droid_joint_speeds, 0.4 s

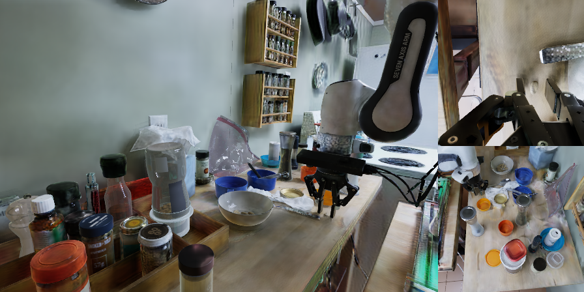R joints -7 -2 30 -174 8 173 104, 275 104 15, 0 0 -100, 100 1 0, 29. Camera 97 734 314, 67 -71 -21, -73 -69 2

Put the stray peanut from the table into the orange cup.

[-0.03, 0.03, 0.00, 0.00, -0.10, 0.02, 0.06, 0.66]
